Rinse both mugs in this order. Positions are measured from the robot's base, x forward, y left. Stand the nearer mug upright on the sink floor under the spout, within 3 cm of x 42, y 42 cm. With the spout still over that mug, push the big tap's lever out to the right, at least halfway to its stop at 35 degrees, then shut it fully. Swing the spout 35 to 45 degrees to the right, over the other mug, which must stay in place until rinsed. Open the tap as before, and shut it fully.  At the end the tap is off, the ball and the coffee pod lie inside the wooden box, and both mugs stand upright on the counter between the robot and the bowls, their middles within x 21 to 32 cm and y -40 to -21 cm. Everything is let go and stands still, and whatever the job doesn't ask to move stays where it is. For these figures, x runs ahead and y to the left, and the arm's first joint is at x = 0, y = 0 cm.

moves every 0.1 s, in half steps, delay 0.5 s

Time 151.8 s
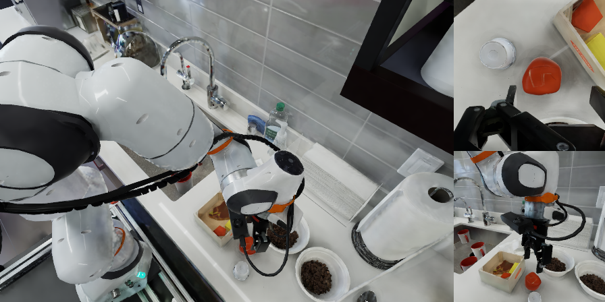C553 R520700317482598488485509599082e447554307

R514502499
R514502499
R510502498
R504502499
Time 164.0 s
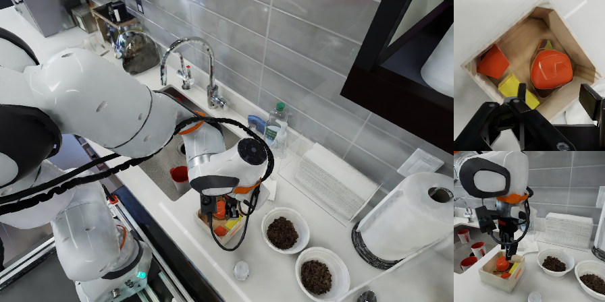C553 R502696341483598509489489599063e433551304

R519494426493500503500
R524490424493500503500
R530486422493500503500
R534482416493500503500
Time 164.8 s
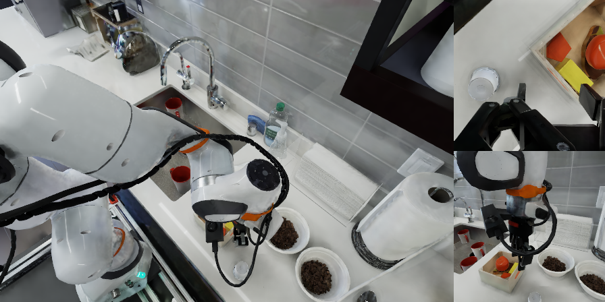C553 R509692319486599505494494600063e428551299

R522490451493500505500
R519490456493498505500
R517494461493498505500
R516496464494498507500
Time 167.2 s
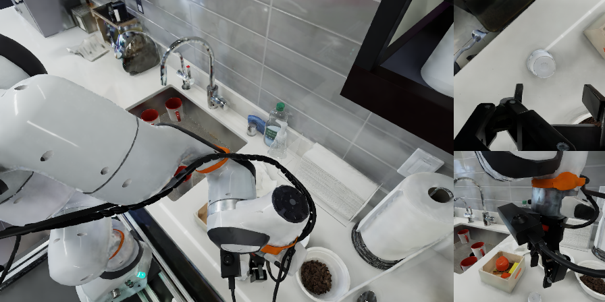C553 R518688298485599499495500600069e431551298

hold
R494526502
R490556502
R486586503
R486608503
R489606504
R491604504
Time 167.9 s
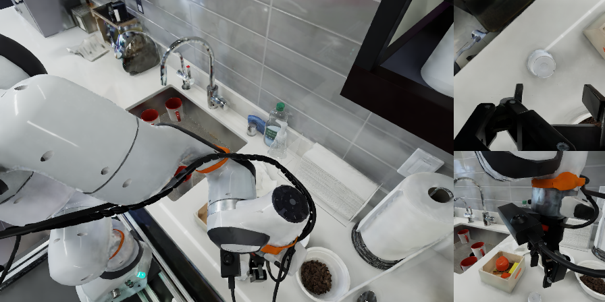C553 R517688298485599499495501600069e432552298

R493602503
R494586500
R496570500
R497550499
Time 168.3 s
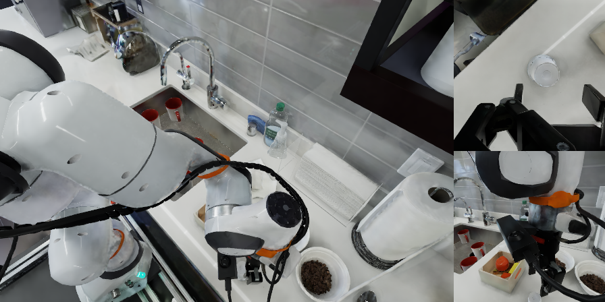C553 R515697298485599498496502600069e437552299

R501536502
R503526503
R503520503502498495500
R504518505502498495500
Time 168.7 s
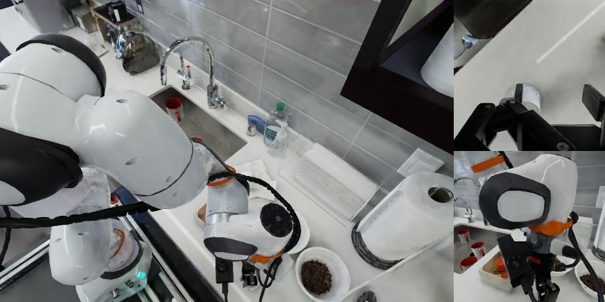C553 R514709298484599498496501600069e448554303

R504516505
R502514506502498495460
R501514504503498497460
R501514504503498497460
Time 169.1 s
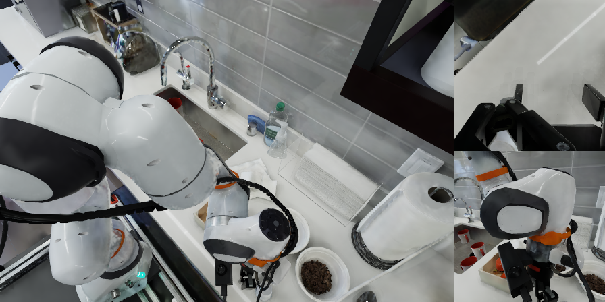C553 R513713297484599498496502600069e453556305

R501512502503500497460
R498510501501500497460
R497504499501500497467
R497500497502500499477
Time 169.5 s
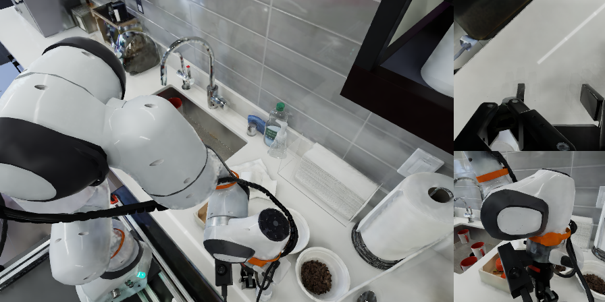C553 R513714298484599498496502600060e454556305

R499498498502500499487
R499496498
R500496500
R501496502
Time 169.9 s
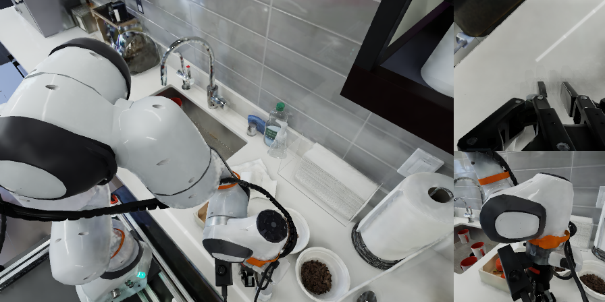C553 R514716298486599498495501600018e455557306

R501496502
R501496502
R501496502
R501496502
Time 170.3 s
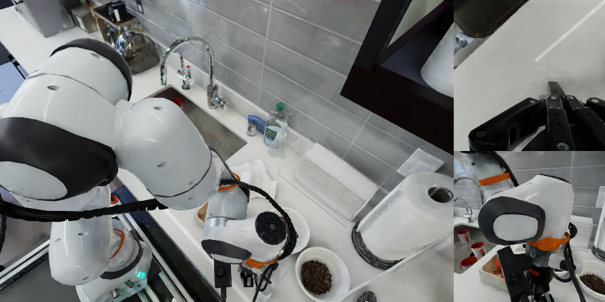C553 R513716298486599499495500600000e456557305

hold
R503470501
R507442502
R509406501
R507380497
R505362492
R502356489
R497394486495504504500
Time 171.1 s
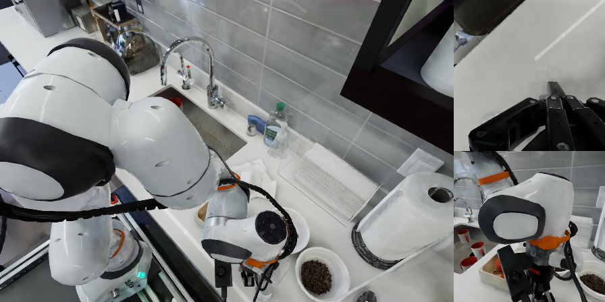C553 R514715298487599499495500600000e453556305

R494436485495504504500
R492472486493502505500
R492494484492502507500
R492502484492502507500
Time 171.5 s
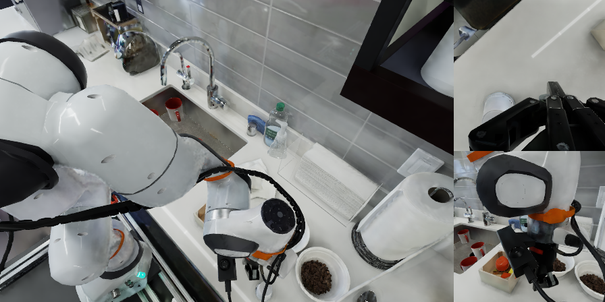C553 R517697300487599501494498600000e439552300

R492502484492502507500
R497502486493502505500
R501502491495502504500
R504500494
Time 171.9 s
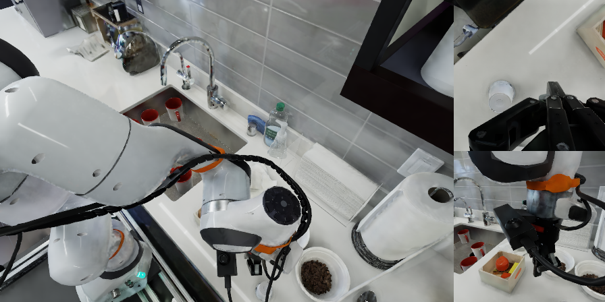C553 R517689300489599502494497600000e429551297

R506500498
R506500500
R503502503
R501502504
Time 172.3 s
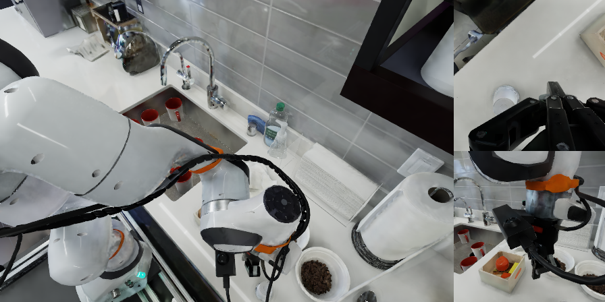C553 R515689299487599500495500600000e429551297

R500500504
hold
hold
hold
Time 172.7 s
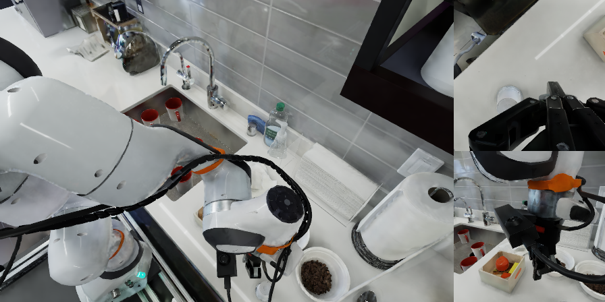C553 R516689298486599499496501600000e430551297

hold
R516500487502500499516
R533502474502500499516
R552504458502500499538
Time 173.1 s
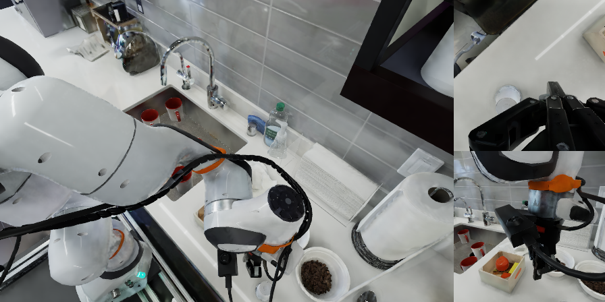C553 R516689298485599499495501600000e431551298

R560508451502500499529
R559512453502500499526
R544514470503498501518
R539514478503498501535
R536512482504498500526
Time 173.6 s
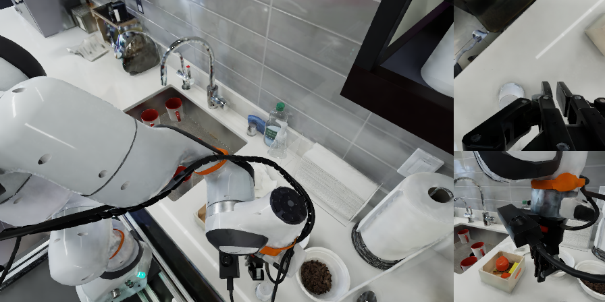C553 R518689296486599499496501600015e432552298

R534508483504500500525
R530508484506500500514
R525506486506500500505
R521506488
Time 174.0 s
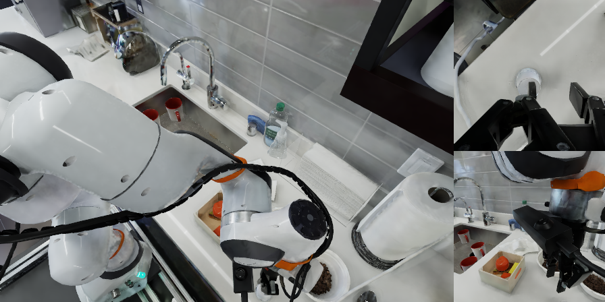C553 R525689289486599497497502600043e438552299

R519506488
R519506488
R517506489
R512506493
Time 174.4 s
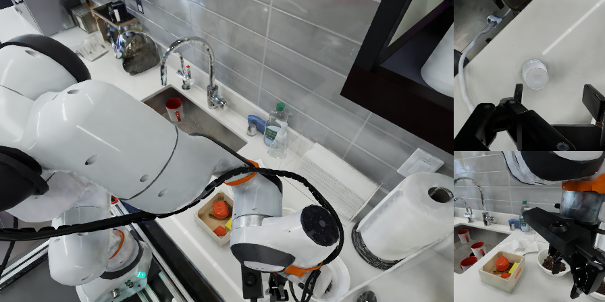C553 R529690286486599497497503600068e443553300

R507504497
R504504500
R503502503506498500500
R503502503506498500500
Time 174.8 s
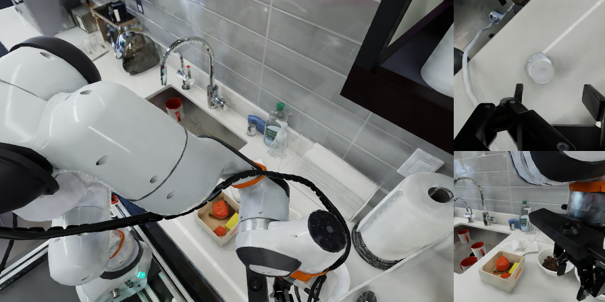C553 R532690284486599497498503600069e446554300

R501502504506498500500
hold
hold
hold
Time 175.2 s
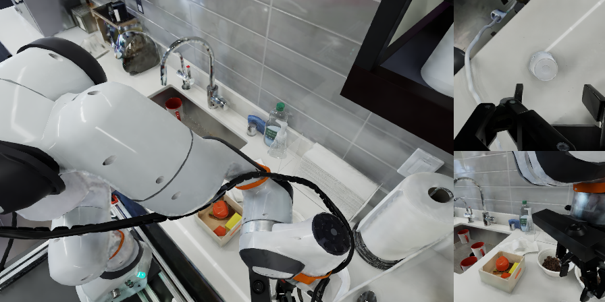C553 R533690283486599497497503600069e447554300

hold
hold
hold
hold
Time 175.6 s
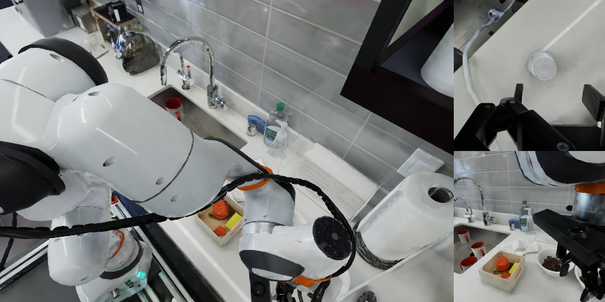C553 R533690284486599499497501600069e447554300

hold
hold
R497526499
R494554500
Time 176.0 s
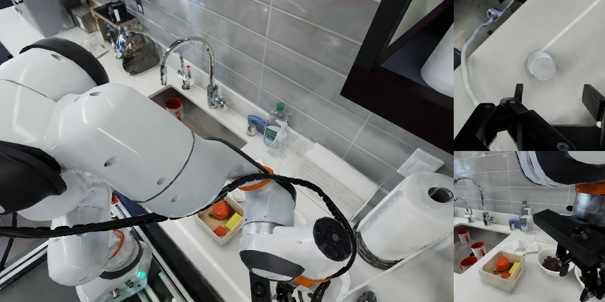C553 R533691284486599499496500600069e448554300

R489582500
R491602499
R491590499
R490586497
R492580497498500494500
R494564496497500493500
R494552496498500494500
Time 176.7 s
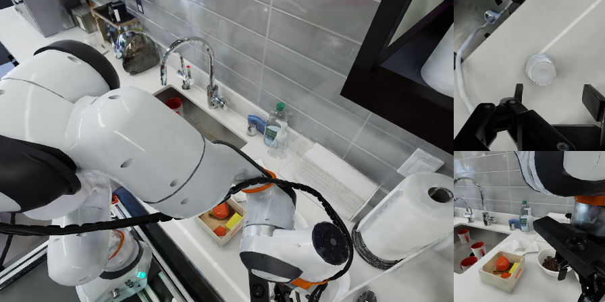C553 R532696284485599500497499600069e452555301

R496536495498498494500
R499524496500498494500
R500516496499498492500
R503510497499500492500
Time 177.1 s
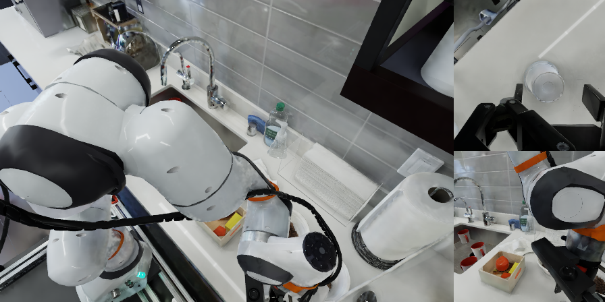C553 R530710285484599500497500600069e462559304

R501506497497500493500
R501504497497500493500
R501504497497500493460
R499504498498500494460
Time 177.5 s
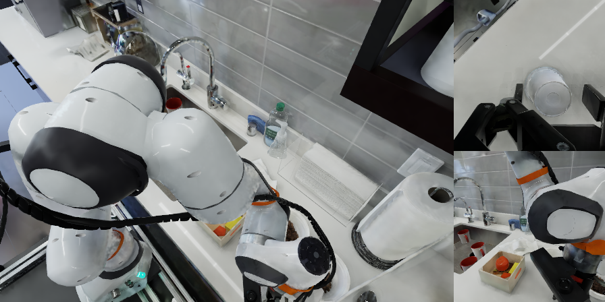C553 R530714285483599500497500600069e466561305

R499504498498500494460
R497502499498500494460
R497502499499500496460
R496500501499500498466
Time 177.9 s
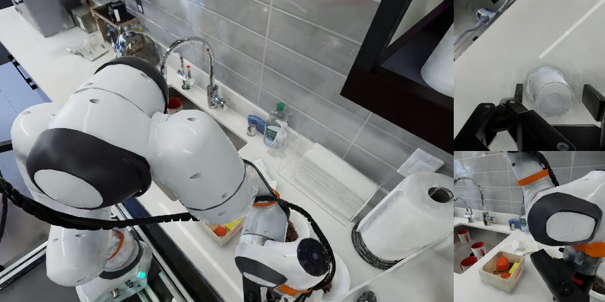C553 R530715284484599500497500600067e466562305

R496500501499500498466
R496500501500500500466
hold
hold
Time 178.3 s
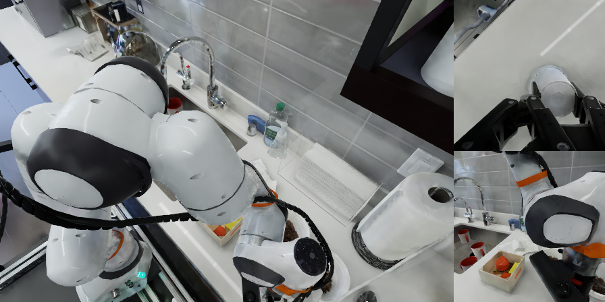C553 R530716284486599499497500600034e466562305

hold
hold
R500476500
R503452501
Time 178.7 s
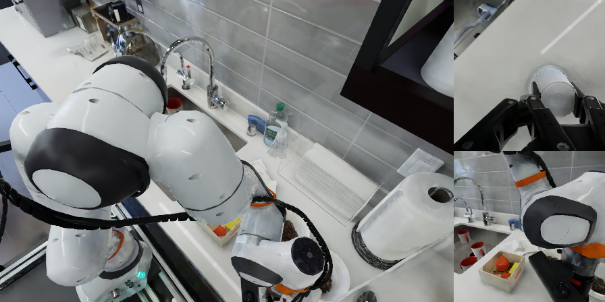C553 R530716284487599499497501600035e466561305

R507418502
R511390500
R512368498
R510358494
R507392491
R503428490
R500462489
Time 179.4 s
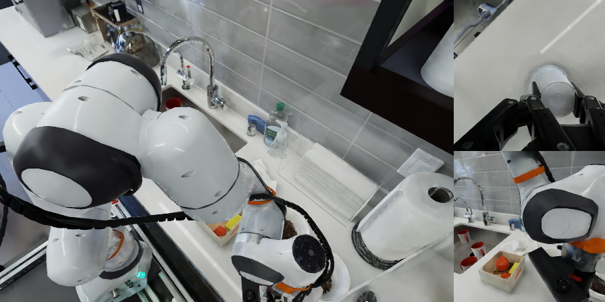C553 R531712285487599499497500600035e462560304

R498482488495500504490
R498488488496500506490
R499488487495500504490
R502488489
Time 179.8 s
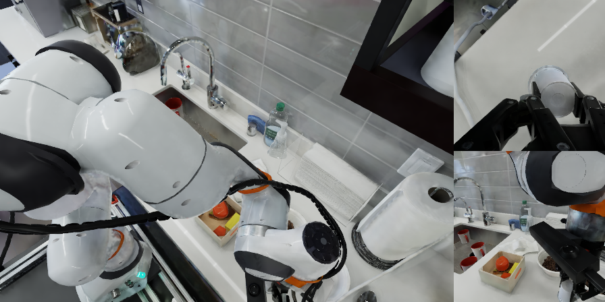C553 R532696286488599501497499600035e451555301

R505488492
R505488496
R504492499
R502496499
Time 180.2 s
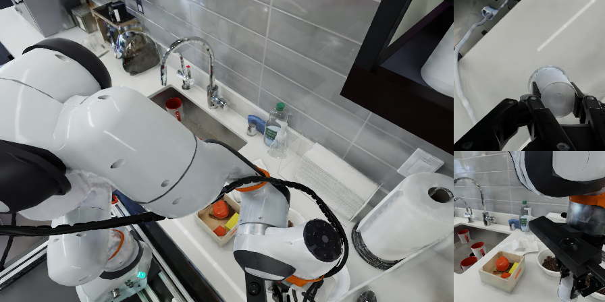C553 R532694285488599500497499600035e448554301

hold
hold
hold
R482500524501494502490
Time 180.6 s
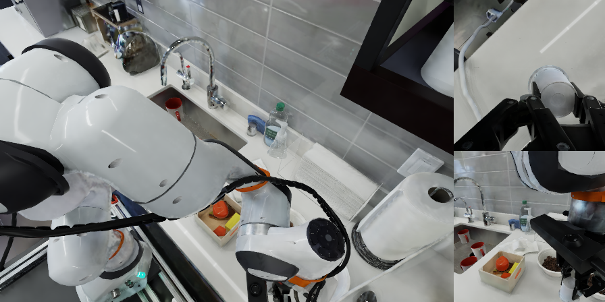C553 R532693284487599499497501600035e448554300

R462496547500488504490
R458496551500488504490
R446494566499486503490
R438494571501484502490
R431492576501482502490
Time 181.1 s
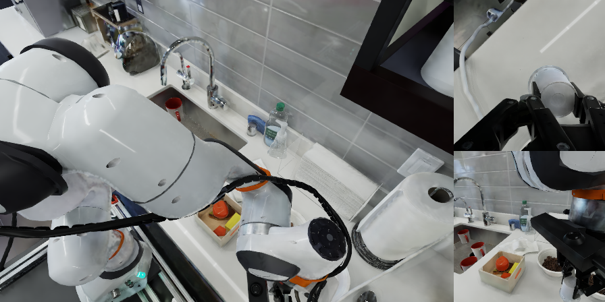C553 R532692284487599499497501600035e447554300

R426492580501480504490
R425492583500480504490
R426494580499480503490
R426496580499480503490
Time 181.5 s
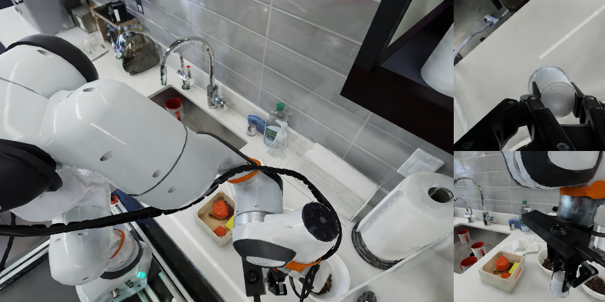C553 R528692291484599497490502599035e444553301

R425498578499480503490
R425500578499480503490
R426500576499480503490
R426500576499480503490
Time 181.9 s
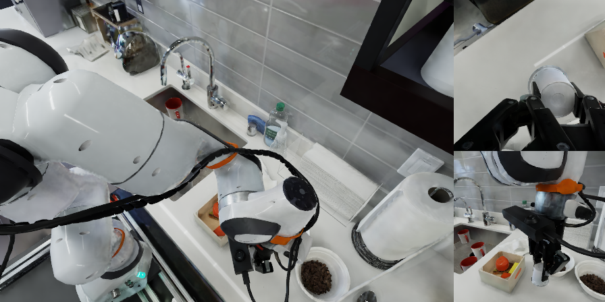C553 R518691302481598494480502598035e437552300

R428500575500480504490
R426500576501480504490
R427502578501482504490
R426504580502482506490
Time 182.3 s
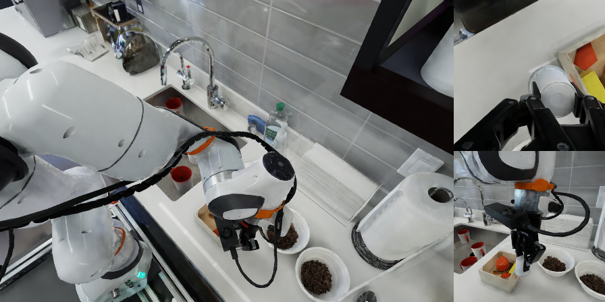C553 R509690314479597491470502595035e431551300

R432528574504486505490
R440552562504488505490
R450566549504492505490
R470576533
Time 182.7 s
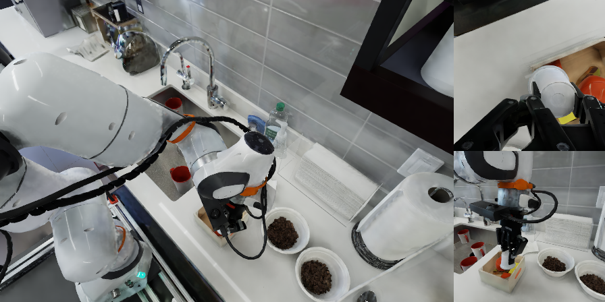C553 R499690326479597486458504591035e426551299

R483576522
R492570514
R494562513
R496554512
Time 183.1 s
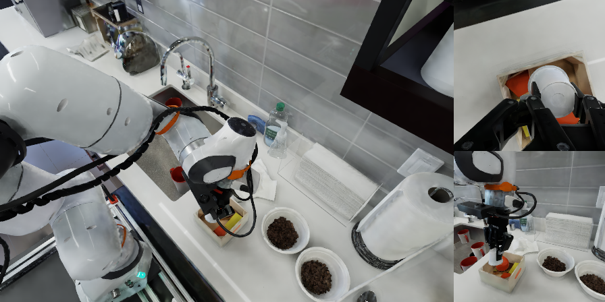C553 R490693334478596483450503587035e426551301

R496546512506504500490
R494546511
R488548509
R490546508
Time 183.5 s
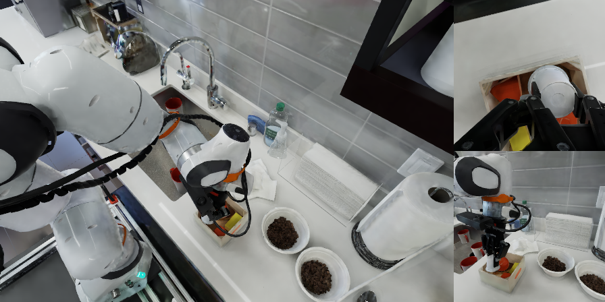C553 R488701335477596483449503586035e432551305

R493542509
R493534509504502500515
R494526511504502500515
R494520511504502500515
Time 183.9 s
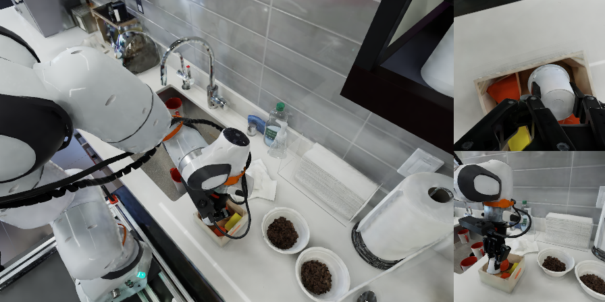C553 R489704336477596484449503586035e435552307

R496516512506502498508
R499514513506502498500
R499514513506502498500
R495514510
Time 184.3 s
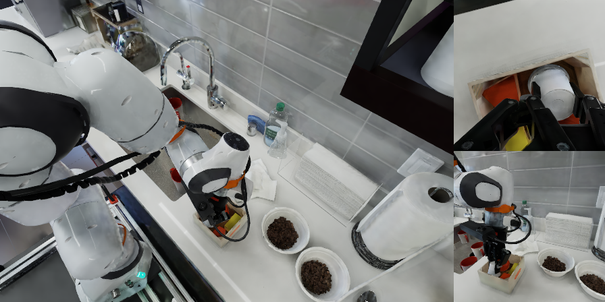C553 R488708336477596483450503586038e439552309

R495510504
R497506499
hold
hold
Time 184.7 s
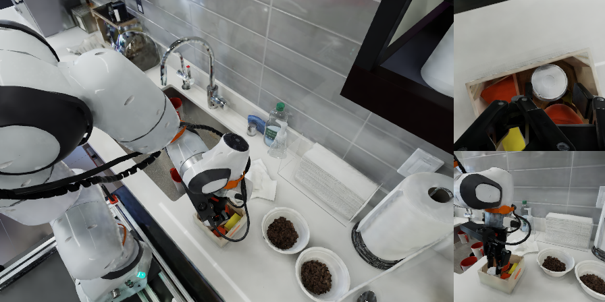C553 R488708336477596484450503587050e439552310

hold
hold
hold
hold
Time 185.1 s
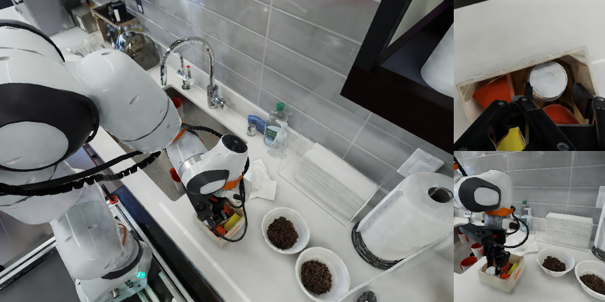C553 R488710337477596485451502587050e441553311

hold
hold
R507460506
R515420511
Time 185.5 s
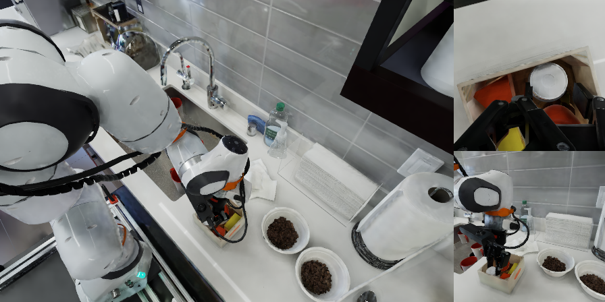C553 R488710337477596485450501587050e441553311

R512396530504488500500
R507384545506478500500
R493412565511464500500
R479446579513456501500
R471474586516450502500
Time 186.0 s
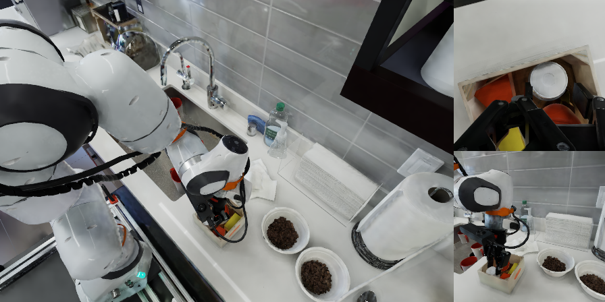C553 R488709337477596486450501587050e439552310

R468492590515448505500
R473500590517446504500
R480504593518446502500
R484506596518446502500
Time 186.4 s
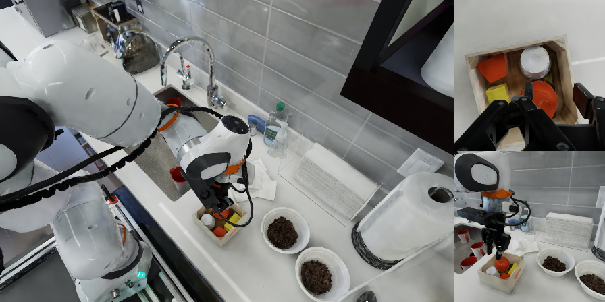C553 R490696344481597488441498580050e429551304

R484510598518446502500
R485512600518446502500
R485516600518446502500
R484520596516446502500
